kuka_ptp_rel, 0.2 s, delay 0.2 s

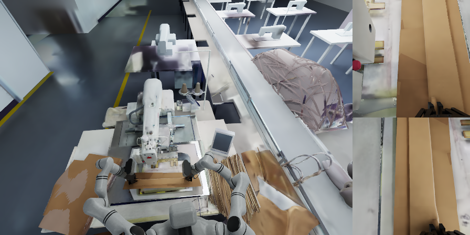R joints 59 89 -104 -86 -104 -94 147, 352 -54 73, 4 34 -94, 100 -3 3, 9. L joints -44 -66 99 53 91 100 -90, 369 313 72, 2 -34 -94, -100 3 -3, 9. Camera -50 35 1207, 66 -4 -75, -9 -100 -2

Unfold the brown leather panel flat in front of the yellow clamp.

R: PTP_REL {A1 -0.64, A2 0.78, A3 -0.68, A4 0.47, A5 -0.82, A6 0.95, A7 -0.59}
R: GRIP(0.0)
L: PTP_REL {A1 -0.78, A2 -1.19, A3 0.82, A4 -2.81, A5 0.74, A6 -0.49, A7 1.12}
L: GRIP(0.0)
